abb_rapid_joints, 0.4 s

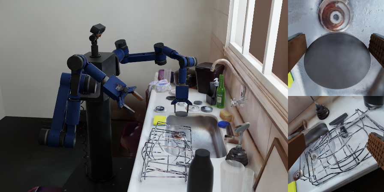R joints 86 -66 -146 84 120 43, 332 -503 296, 79 1 -61, -32 -84 -43, 75. L joints -9 77 -49 70 -78 34, 505 58 41, 2 -12 -99, 99 11 0, 73. Torso joints 0. Base. Camera 572 -1697 790, -17 92 -34, 98 18 0
T_ROB_R: MoveAbsJ [85.7,-65.9,-146.2,83.7,120.2,43.4], vmax, fine, tool0;
T_ROB_R: g_MoveTo 75.4;
T_ROB_L: MoveAbsJ [-9.1,77.1,-49.0,70.1,-78.0,33.6], vmax, fine, tool0;
T_ROB_L: g_MoveTo 72.9;
Set_torso [0.0];
Set_base [0.0,0.0,0.0];

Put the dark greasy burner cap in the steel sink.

T_ROB_L: MoveAbsJ [-1.7,89.6,-36.3,71.7,-70.3,38.2], vmax, fine, tool0;
T_ROB_L: g_MoveTo 58.0;
